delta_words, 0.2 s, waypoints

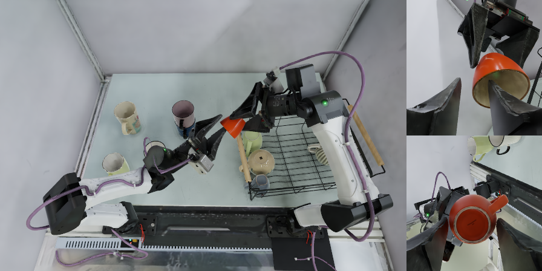R 87 592 397, -82 51 26, 51 86 -6, 56. L 35 587 384, 81 -48 32, 58 68 -45, 31. Camera 966, -3 86 51, 100 3 0

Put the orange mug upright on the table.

R tipaway 0 close 16 L right 0 close 31
